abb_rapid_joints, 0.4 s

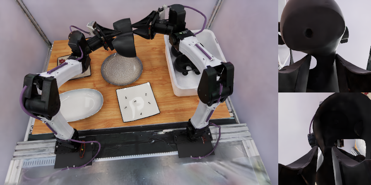R joints 14 100 89 4 -48 82, 430 -44 359, 46 88 -10, -2 -10 -99, 28. L joints -17 100 68 43 45 -100, 412 30 337, 46 -88 13, -2 14 99, 41. Camera -166 -18 847, 47 -3 -88, -8 -100 -1
T_ROB_R: MoveAbsJ [14.3,100.5,89.0,3.8,-48.3,82.4], vmax, fine, tool0;
T_ROB_R: g_MoveTo 27.7;
T_ROB_L: MoveAbsJ [-16.9,100.4,68.3,42.5,44.7,-99.6], vmax, fine, tool0;
T_ROB_L: g_MoveTo 40.8;

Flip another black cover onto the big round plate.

T_ROB_R: MoveAbsJ [5.9,93.1,86.7,-14.0,-48.2,74.0], vmax, fine, tool0;
T_ROB_L: MoveAbsJ [-8.1,99.7,70.9,28.4,56.7,-85.2], vmax, fine, tool0;
T_ROB_L: g_MoveTo 0.0;
